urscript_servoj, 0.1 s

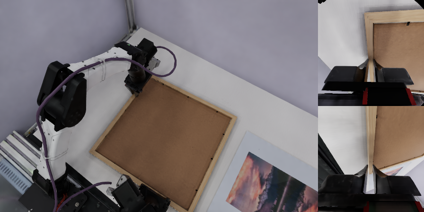R joints 72 104 69 -42 17 -24, 161 -3 45, 33 10 -94, 94 6 34, 16. L joints -1 129 104 -54 -5 -1, 444 319 26, 18 9 -98, 3 -100 -8, 16. Camera 137 -6 756, 37 26 -89, 57 -82 0
servoj([1.2512, 1.8232, 1.1957, -0.7343, 0.3028, -0.4143]) # right
rq_move(207) # right
servoj([-0.0091, 2.2439, 1.8088, -0.9492, -0.0880, -0.0243]) # left
rq_move(210) # left

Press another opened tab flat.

servoj([1.2459, 1.8508, 1.1939, -0.7147, 0.3112, -0.4035]) # right
servoj([-0.0156, 2.2755, 1.7964, -0.9427, -0.0173, -0.0336]) # left
rq_move(255) # left
